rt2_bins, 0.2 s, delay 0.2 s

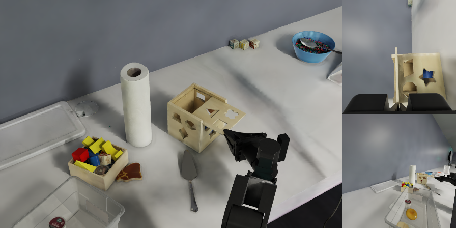R 425 -313 129, 97 -22 -3, -2 3 -100, 3. Camera -302 309 1067, 64 -38 -67, -51 -86 0

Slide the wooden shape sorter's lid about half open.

0 128 128 128 128 129 130 108
